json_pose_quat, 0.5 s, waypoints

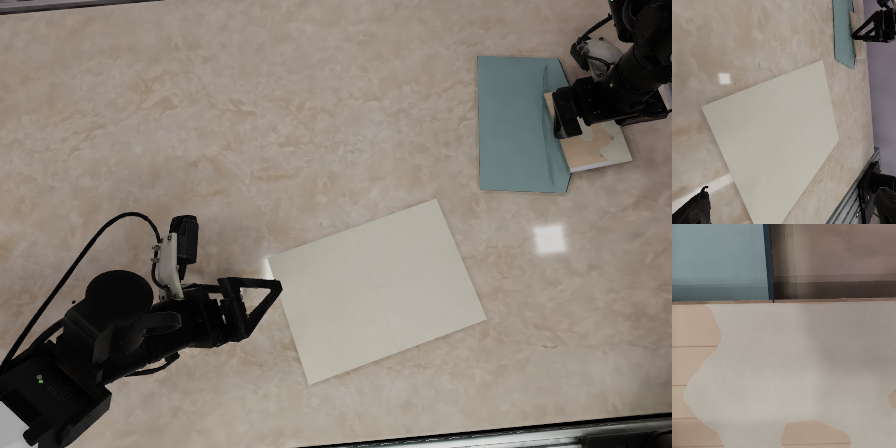R 461 -394 19, -3 0 -100, 11 -99 0, 92. L 245 103 107, 35 -74 -57, -10 -63 77, 93. Camera 156 -6 752, 25 0 -97, -9 -100 -2
{"right": {"position": [0.461, -0.394, 0.019], "rotation": [0.001, -0.998, -0.057, 0.017], "gripper": 0.092}, "left": {"position": [0.245, 0.103, 0.107], "rotation": [0.427, 0.885, 0.034, 0.183], "gripper": 0.093}}

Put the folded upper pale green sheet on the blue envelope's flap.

{"right": {"position": [0.464, -0.380, 0.023], "rotation": [0.002, -0.998, -0.057, 0.015], "gripper": 0.095}, "left": {"position": [0.246, 0.103, 0.108]}}
